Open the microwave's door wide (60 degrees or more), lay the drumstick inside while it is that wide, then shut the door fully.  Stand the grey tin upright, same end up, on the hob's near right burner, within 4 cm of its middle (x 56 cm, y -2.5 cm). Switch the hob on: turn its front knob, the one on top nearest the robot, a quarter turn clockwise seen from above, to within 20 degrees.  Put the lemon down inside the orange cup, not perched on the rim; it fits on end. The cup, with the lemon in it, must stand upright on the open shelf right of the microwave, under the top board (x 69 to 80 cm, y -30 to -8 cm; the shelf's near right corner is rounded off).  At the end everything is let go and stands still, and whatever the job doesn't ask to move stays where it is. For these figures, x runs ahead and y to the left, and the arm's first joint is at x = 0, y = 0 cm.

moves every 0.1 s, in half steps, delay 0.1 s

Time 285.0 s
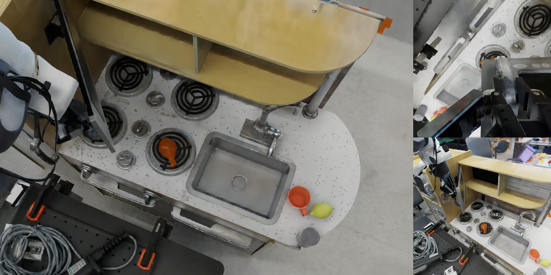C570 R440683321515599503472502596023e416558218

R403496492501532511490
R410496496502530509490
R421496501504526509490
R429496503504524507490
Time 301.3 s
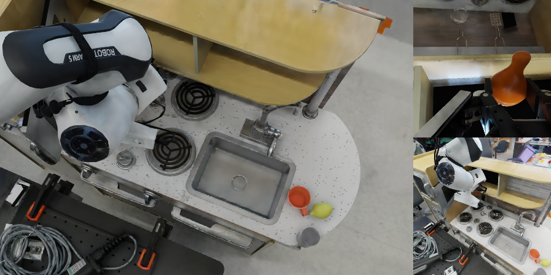C570 R466696367509565576403489521042e424573258

R521506582504506499490
R523520580
R521520571
R518520568
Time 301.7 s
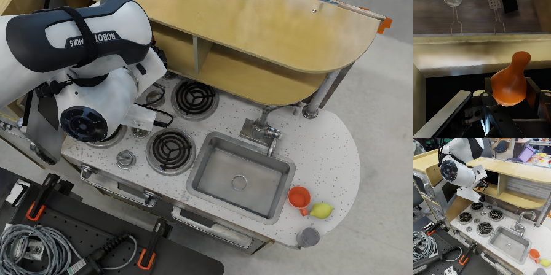C570 R468697375511563577403489522042e424577262

R515518565
R512514561
R511510556
R509508548
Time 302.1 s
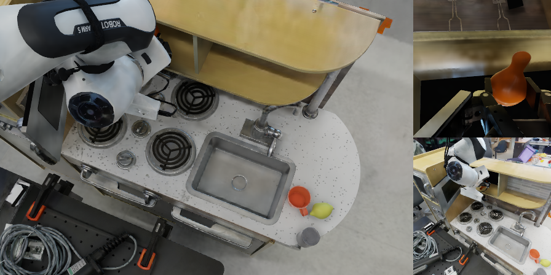C570 R470699382512563577403489523042e424581268

R506508541
R505510536
R504510532
R502512532
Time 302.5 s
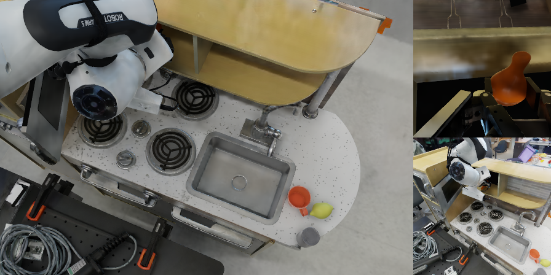C570 R470701385512563577403489524042e424584270

R503510530
R502504525
R501500521
R500498518
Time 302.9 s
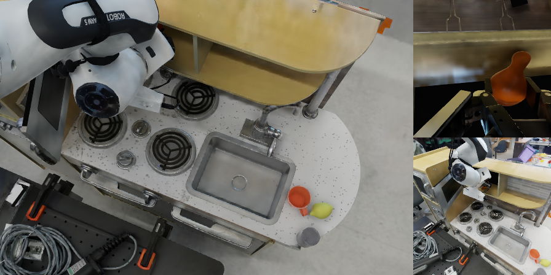C570 R471703386512563577403489524042e425586272

R500498516
R500498516
R500498515
R501498511
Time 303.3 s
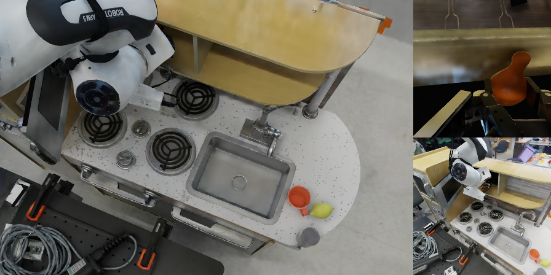C570 R470703388512563577403489523042e424587272

R503498505
R504498501
R504500499
R503500497
